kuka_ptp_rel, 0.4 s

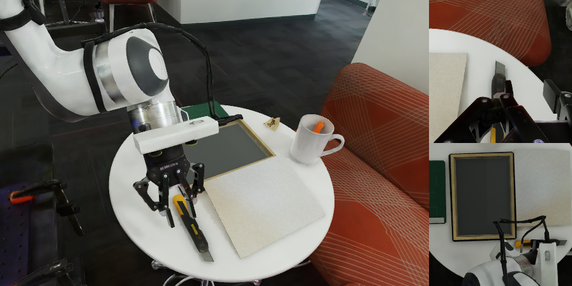R joints 2 15 -4 -144 -70 139 -33, 428 -120 92, 4 -64 -77, -100 -7 0, 41. Camera 326 -390 551, 37 64 -67, 90 -43 9

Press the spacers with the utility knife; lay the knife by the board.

END
